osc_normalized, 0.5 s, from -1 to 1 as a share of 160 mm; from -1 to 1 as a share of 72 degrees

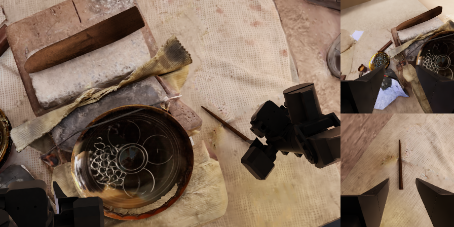R 293 -187 74, 44 30 -85, 49 -87 -5, 47. L 277 231 419, 76 -11 -65, -27 -95 -15, 56. Camera 93 97 1193, 27 -11 -96, -38 -92 0

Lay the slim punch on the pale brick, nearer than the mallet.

[-0.007, 0.019, -0.251, 0.018, -0.007, 0.005, 0.40, 0.000, 0.000, 0.000, 0.000, 0.000, 0.000, -0.30]
